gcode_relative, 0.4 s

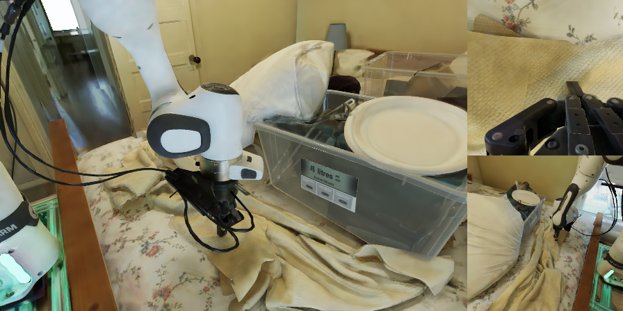R 404 -132 60, -6 -1 -100, -14 99 0, 0. Camera 195 -553 543, 44 74 -51, 85 -53 -4

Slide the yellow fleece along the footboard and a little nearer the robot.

G91 G1 X3.3 Y-35.4 Z-4.4 A0.1 B0.0 C0.0 S0.2
